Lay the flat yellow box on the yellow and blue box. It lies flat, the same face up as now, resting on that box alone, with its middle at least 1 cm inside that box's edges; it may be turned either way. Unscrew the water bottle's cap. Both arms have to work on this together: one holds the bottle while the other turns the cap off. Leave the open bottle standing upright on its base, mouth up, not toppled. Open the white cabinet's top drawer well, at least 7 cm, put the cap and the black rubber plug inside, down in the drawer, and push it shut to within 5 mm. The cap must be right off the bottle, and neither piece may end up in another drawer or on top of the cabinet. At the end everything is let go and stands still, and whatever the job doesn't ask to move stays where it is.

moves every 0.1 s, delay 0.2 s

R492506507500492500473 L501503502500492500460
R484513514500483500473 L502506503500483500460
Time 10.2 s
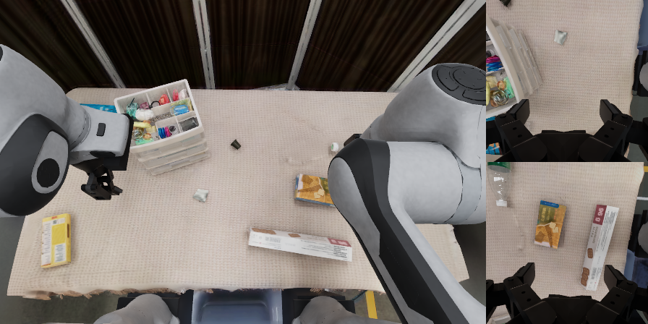C568 R555640294499600498502498400085e557553179 L432635298502600503501503400085e431554177

R472524527500472500476 L505512506500472499460
R467530535501464501486 L506515508500464499467
R462533539501461501495 L506517509500461499477
R461533539500459501500 L507516509499459499486
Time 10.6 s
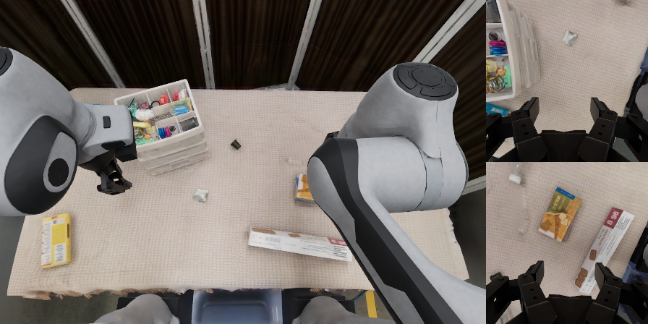C568 R544648303499600498540499408057e558549191 L433638300503600504539502408054e434553179

R461532539500459500500 L507516509500459499500
R461532540500459501500 L507517509500459499500
R462533540501459501500 L509520511502458499500
R461533540500459501500 L509523512503459499500
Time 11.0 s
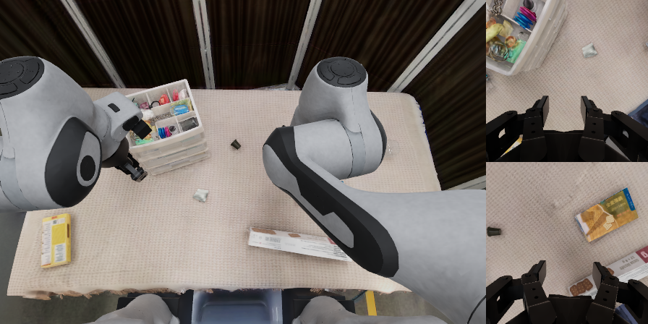C568 R528662318500600499586499449058e555546216 L436645303502600505585501448040e441552184

R460533540500458500500 L511527515505460500500
R460533539500458500500 L512530515507460499500
R459533540500459501500 L514536520512467500500
R461533539500459501500 L515540522515473501500
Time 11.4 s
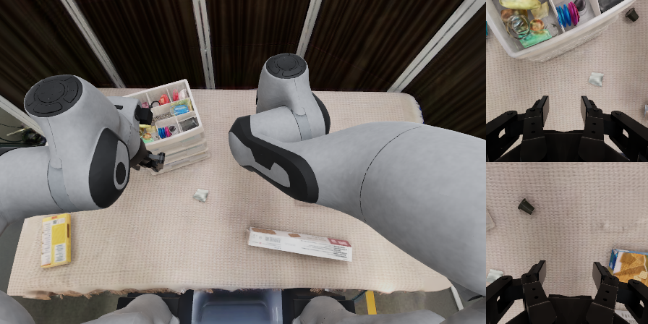C568 R511676333500600499600500510058e546551239 L440655309499599512600501506040e447550191

R464530538500462500500 L516544523518483504500
R467528534500465500500 L516544524519491506500
R477519525500475500500 L512533519516496505500
R485513517500484500500 L508525513511498504500
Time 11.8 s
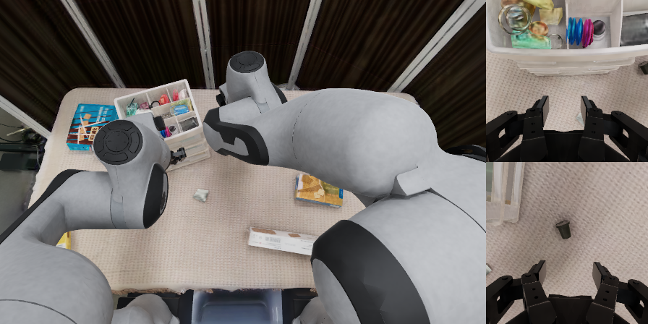C568 R495689347500600500578500562058e538560256 L446671318488593534594500533040e452549203

R495505507500493499500 L501509508505499503500
R498501501 L502503503
hold
hold
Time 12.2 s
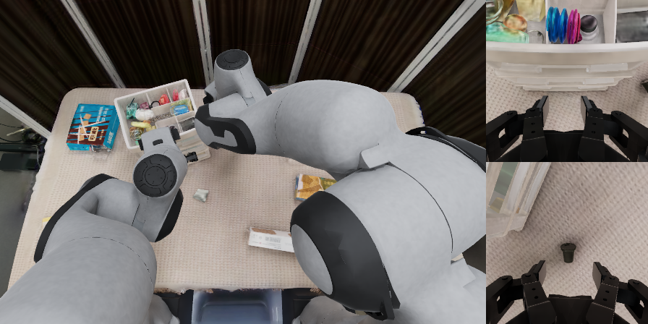C568 R491692352500600500569500573058e536565263 L448678322484589543594500534040e458550213

hold
hold
L497502507502500500500
L495504515504500501500
L494505518504500501500
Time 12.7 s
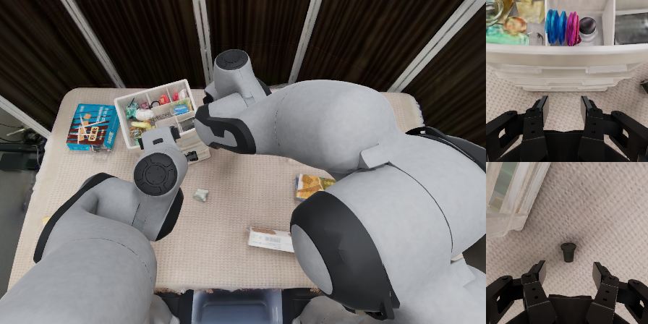C568 R491692352500600500569500572058e536565263 L448677322484589544594500534040e458550214

L496504515
L499501511
L498501510
L499503506500500500520
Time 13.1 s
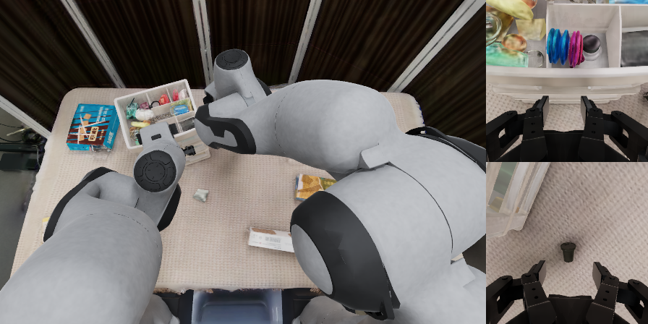C568 R491692351500600500569500572058e536565263 L446679328483587547594500534040e460551220

L500503504500500500520
L501502501500500500517
L500500501501500500508
L500499502501500500506
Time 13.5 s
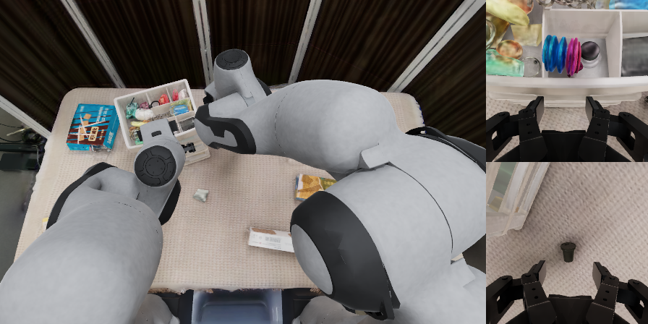C568 R491692351500600500569500572058e536565263 L445680329483587546594501534053e460551223

L500499502501500500506
L500499502500500500506
L500499502500500500507
L500499502500500500507
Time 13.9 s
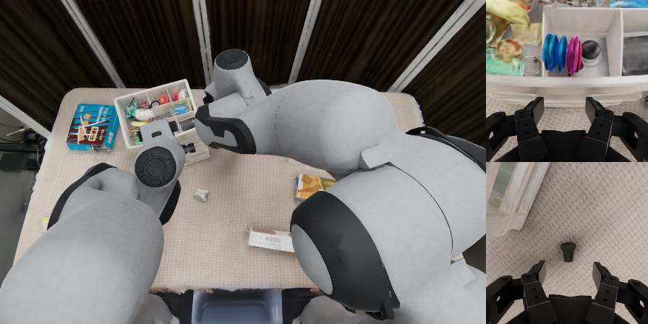C568 R491692352500600500569500572058e536565263 L445680330483587547594500534053e461551223

L501499501501500500507
L501500500501500500507
L500500500500500500507
L500500500500500500507
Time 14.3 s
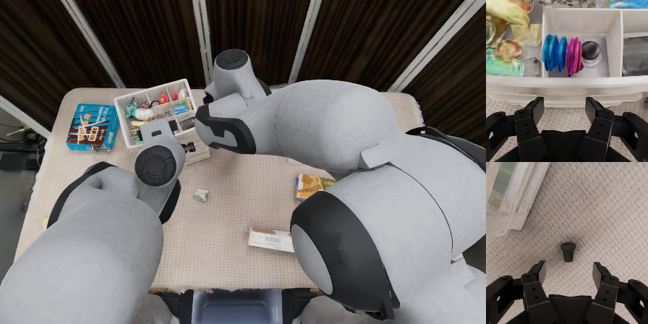C568 R491692352500600500569500572058e536565263 L445679330483586547594500535053e461551223

L500499501500500500507
L500500500500500500507
L500500500500500500507
R499511500500499500500 L503499490496500498507
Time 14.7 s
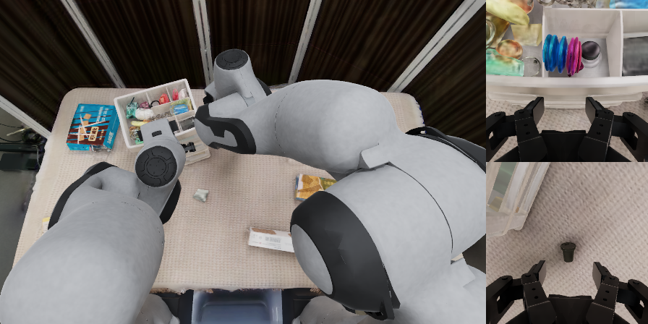C568 R491692352500600500569500572058e536566264 L445679330482587547594500535053e460551221

R499521501500498500500 L507499480493500497507
R497534501500497501500 L510499471491500496507
R497537502500496501500 L510499471492500497507
R497529502 L510498471492500498507
R498521502 L510498471492500498507
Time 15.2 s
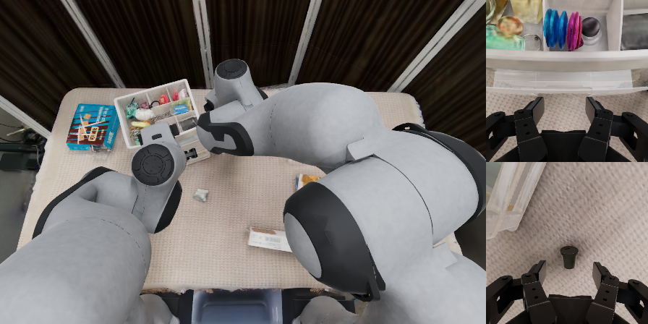C568 R491703351500600499566501575058e534570267 L449679321487592537594500534053e455549215

R499515502 L508498476495500498507
R499514501 L506499481496500498507
R499510502501500500460 L502500491498500499507
R499505502501500500460 L500500496499500500507
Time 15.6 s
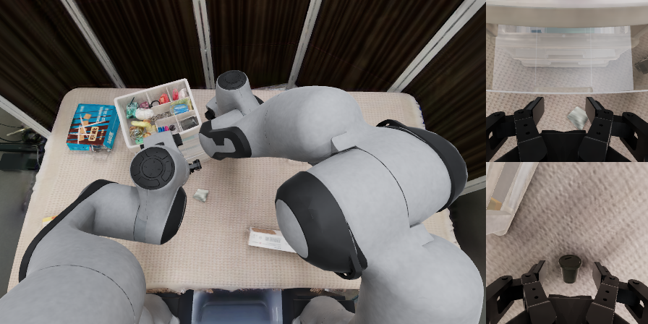C568 R490710351500600499565501576058e533574271 L452679311489595530594500535053e453549206

R500501501500500500460 L499500500500500500507
R500500500500500500468 L499501499500500500507
R500500500500500500477 L499501499500500500506
R500500500500500500486 L499501499500500500506
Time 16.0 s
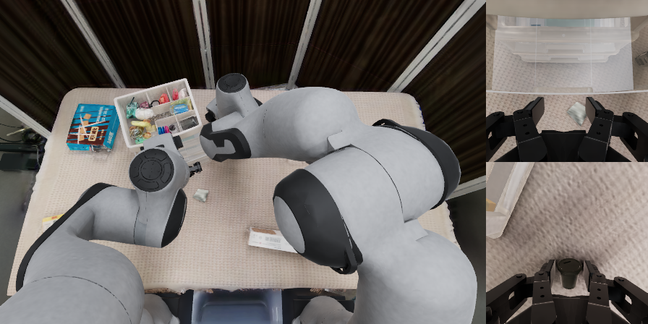C568 R490711352500600499565500576028e533575272 L453679311490595529594499535053e452549204

R500501500500500500487 L500500499500500500506
R500501500500500500487 L500500499499500500506
L500500499499500500506
L500500500500500500506
L500500501500500500506
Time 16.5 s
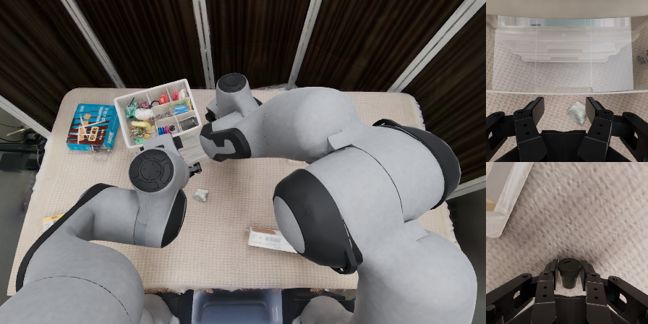C568 R490711352500600500565500576027e533575272 L452679310490595529594500534053e452549204

L500500500500500500506
L500500500500500500506
L500500500500500500506
R500487500 L500500500500500500496
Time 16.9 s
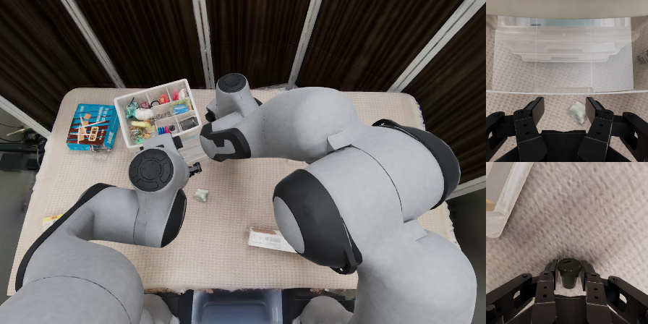C568 R490711352500600500566500576027e533574271 L452679310490595529594500534053e452549204

R500474499 L501500499
R505453491500506500490 L502499495495500499500
R511442483500511500490 L503498490491500497500
R518440473500516500490 L502496488488502497500
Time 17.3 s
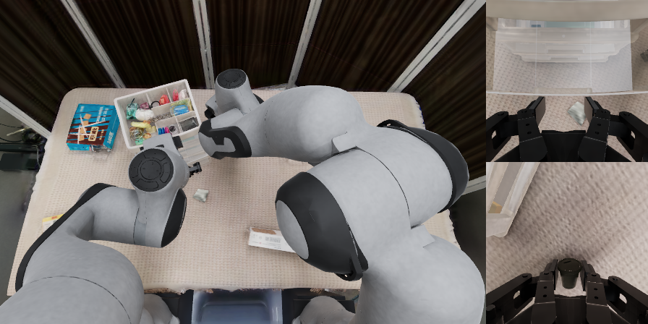C568 R490702351500600500568500573027e535569266 L453679310490596527594500535049e452549204

R521442468499519500490 L499495487489504497500
R510447466499518500490 L486496479489513498500
R498449468500516500490 L474494473490522499500
R474455470500511499490 L458492472493526500500
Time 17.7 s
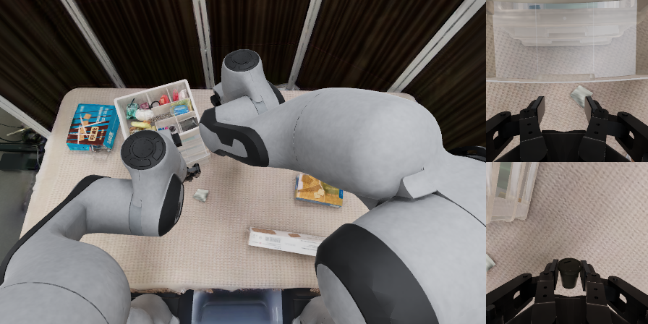C568 R497678341499600500584501554027e540556250 L452677304495599512597502526049e449549200

R462460471500508499490 L451489475495527500500
R449471477500507499490 L445488485496526500500
R446480482500506499490 L443489492497525500500
R445494491499505499490 L449494503497525500500
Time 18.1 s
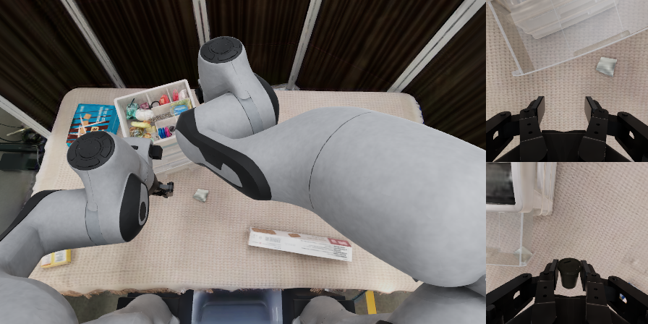C568 R482662329499600500591501542027e541551239 L433673294499600505599502487049e445550192

R445503497500505499490 L456499507496525500500
R460517502500504499490 L472502510496519500500
R474525501500503499490 L480502508497513499500
R491532501 L492501502499507500500
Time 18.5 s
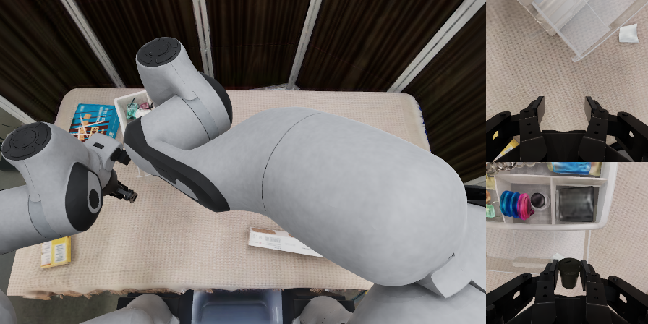C568 R460663325500600500593501536027e535554243 L415671296500600501589501455049e442548195

R499533502 L497501499
R502526501
R502517501
R501505501501500500519
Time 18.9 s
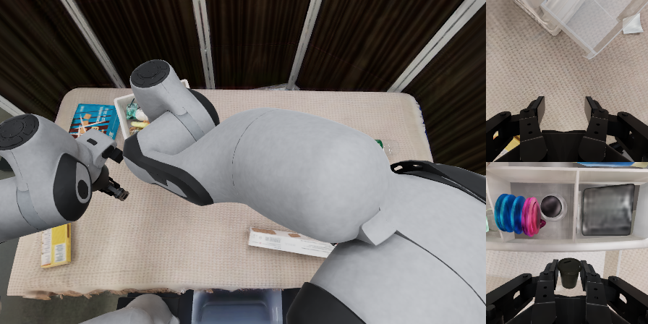C568 R457677325500600499594501535027e531558249 L413671297500600501587500450049e440547199

R501501500501500499519
R501499500501500499519
R501499500500500499510
R502499501
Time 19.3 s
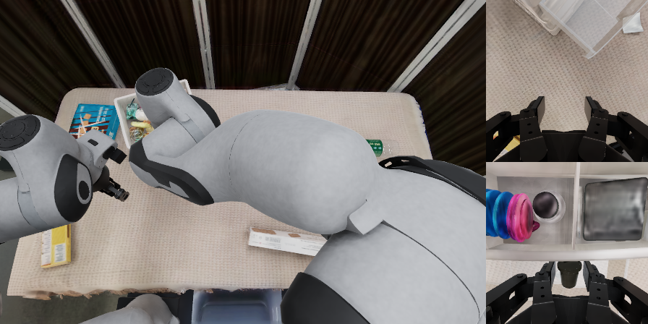C568 R457678325500600500594500535044e530559250 L413672297500600500587500450049e440547199

R502499501
hold
hold
hold
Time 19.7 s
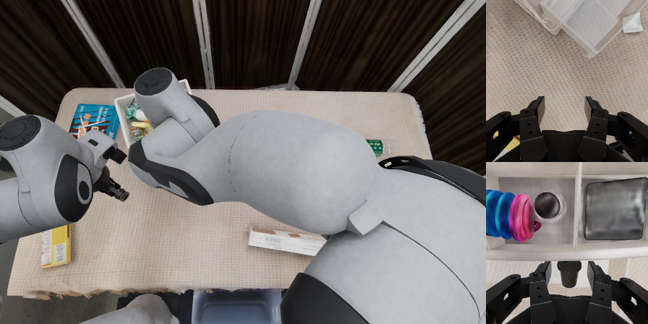C568 R457678325500600500594500535045e530558249 L413672297500600500587500450049e440547199

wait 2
R500488500
R500476500
R507463501500503500539
R513461500500505501539
R531473504500512501536
R544484506500518500527
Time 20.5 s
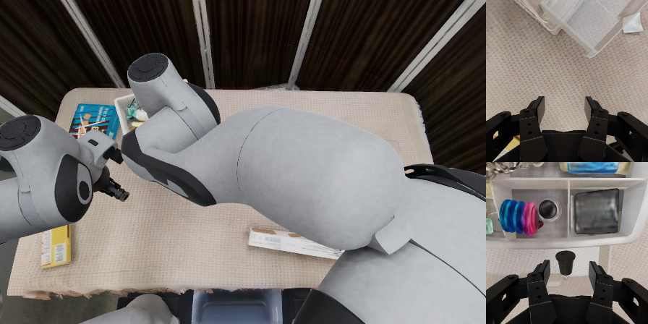C568 R460665327501600500595499531057e534555245 L413672297500600500587500450049e440547199

R557497508500525497519
R559501509500529495510
R561505510502531493500
R561507511503532492500
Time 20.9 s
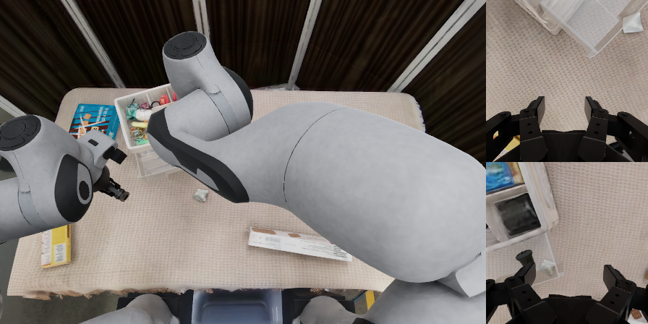C568 R482662331505600499600495496085e540552240 L413672297500600500587500450049e440547199

R561508511504532492500
R560508511504531492500
R561508511505530492500
R560508510506529492500
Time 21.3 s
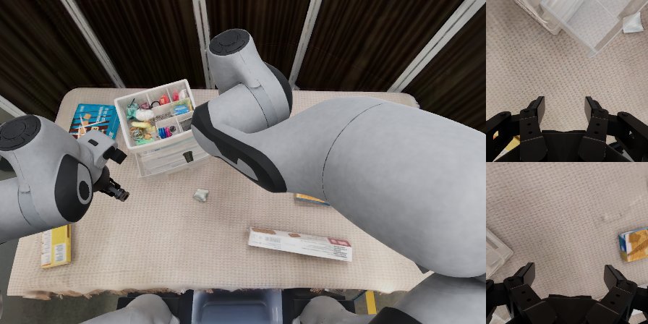C568 R509665336516599499585486450085e545551240 L413672297500600500587500450049e440547199

R559511509507527493500
R559512509507525494500
R559515508506522496500
R559517509506521496500
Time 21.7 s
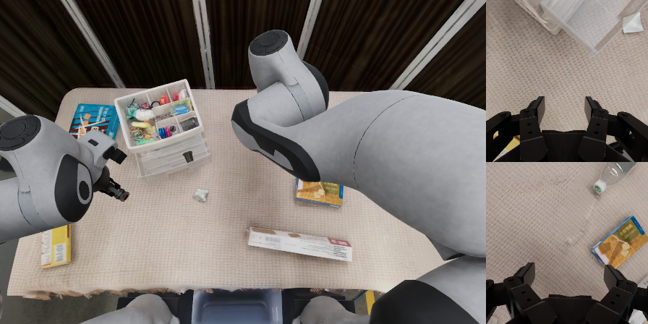C568 R534669341526597499556484419085e548551242 L413672297500600500587500450049e440547199

R558519508506519497500
R557520507506517498500
R557520506506515499500
R558521506506513499500
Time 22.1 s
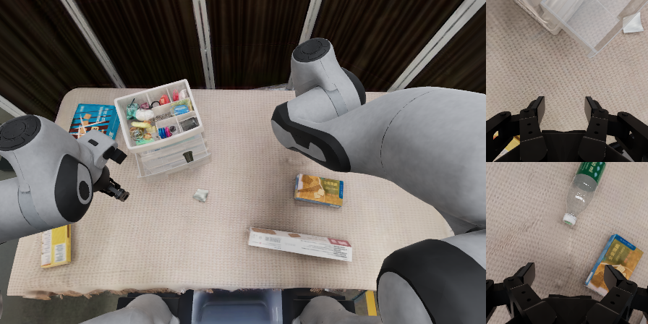C568 R560676344530595498529489405085e552552246 L413672297500600500587500450049e440547199

R557523505505513499500
R557524505505513500500
R552521506504511500500
R547518506504510500500
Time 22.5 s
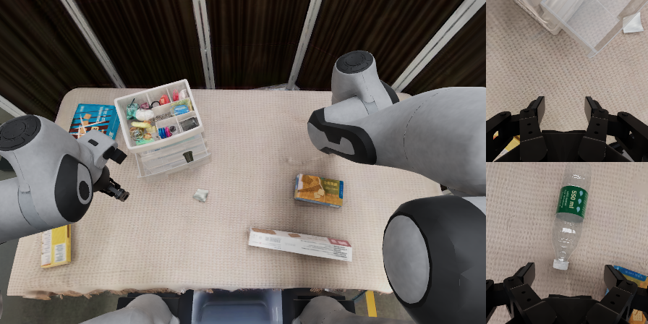C568 R585686346531595498509495400085e556556252 L413672297500600500587500450049e440547199

R531512505503507500500
R520508504502504500500
R506503502
hold
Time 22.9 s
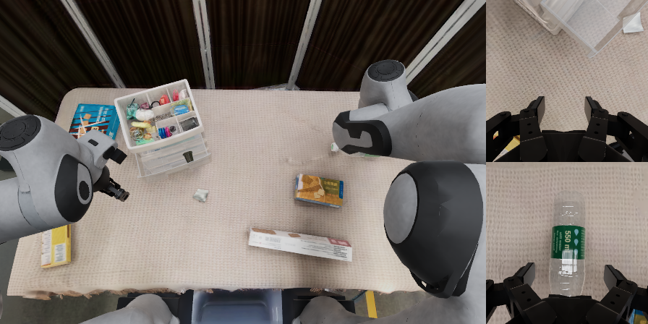C568 R601691347532595499498499400085e559559258 L413672297500600500587500450049e440547199

R498500502
R498500502
hold
hold
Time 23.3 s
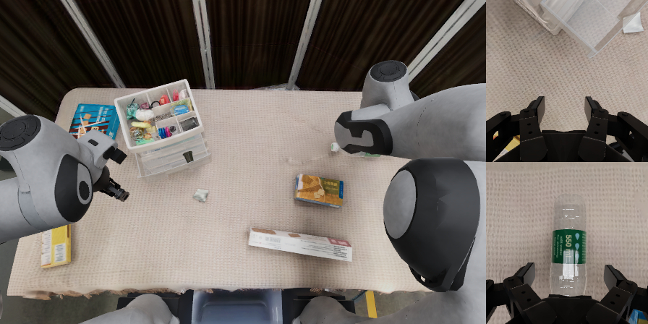C568 R601691348531595499498500400085e560560259 L413672297500600500587500450049e440547199

hold
R504513500
R509526500
R513537500
R513537501501499500500
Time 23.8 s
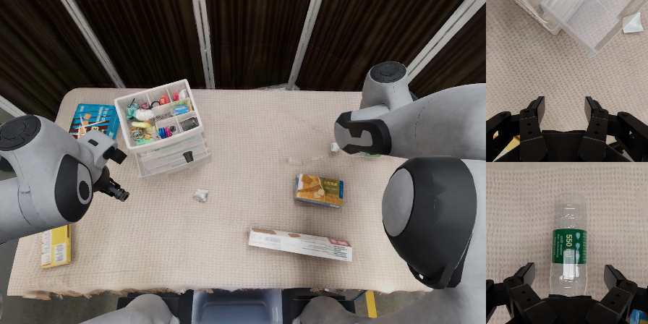C568 R602696347531595499498499400085e560562262 L413672297500600500587500450049e440547199

R509526501
R507519501
R504509501500500500460
R502503501500500500460
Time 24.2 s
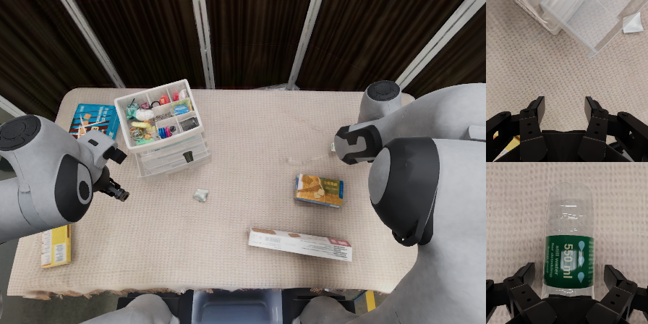C568 R606708347531595500499500400085e561568269 L413672297500600500587500450049e440547199

R500500500500500500461
R499499500500500500470
R499499500500500500479
R499499500500500500484
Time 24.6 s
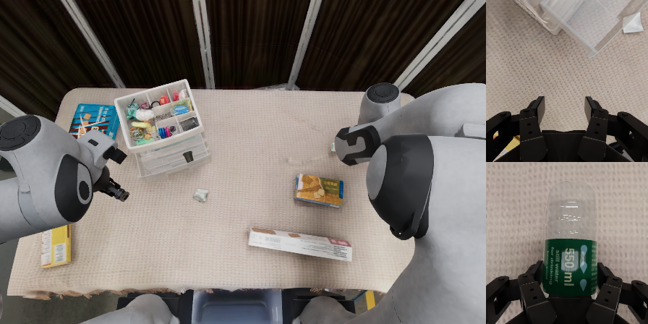C568 R607709348531595500499500400058e562569270 L413672297500600500587500450049e440547199

R499499500500500500484
R500500499500500500485
R500500499
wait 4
R500487500500500503490 L510496505500505500506
R500474500500500506490 L520491510500510500506
R492459500500500512490 L538484518499516500500
R482457500500500516490 L546480521499520499500
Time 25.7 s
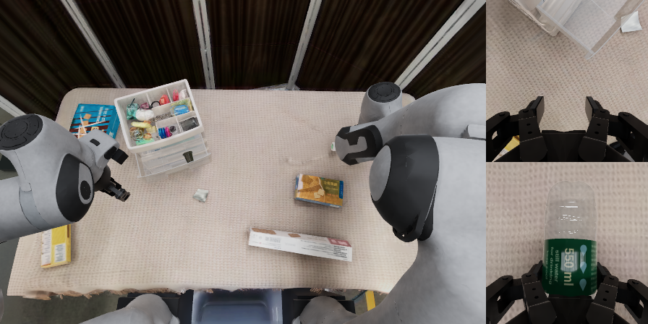C568 R607705348528596500498500400057e563566267 L416670299499600501583501444056e440547199

R462468501501500523490 L553479525499522499500
R451477502501500527490 L554481526500523499500
R444482503501500531490 L556483526499522499500
R444480504501500531490 L557484525499520499500
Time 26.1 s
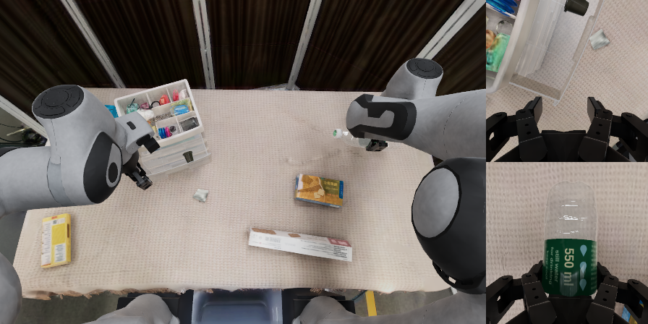C568 R594690348499600500497500400057e567559257 L436662308499600501560501420056e438547201

R444481505502500531490 L556485525499519499500
R445486504502501530490 L556486526500519500500
R445494505502501531490 L556489526499518500500
R447498506503501531490 L557490526499516500500
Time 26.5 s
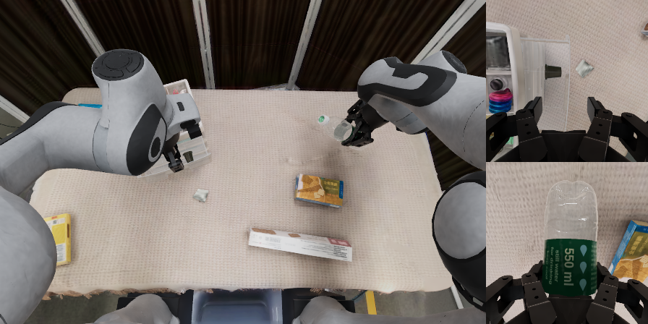C568 R570683348457590501497499400057e570558255 L460655319500600501533501406056e438546211

R448501507503501531490 L558491526499515500500
R448501505503501530490 L558491526499515500500
R451499506503501527490 L558492525499515500500
R456499506502501525490 L557492526499515500500
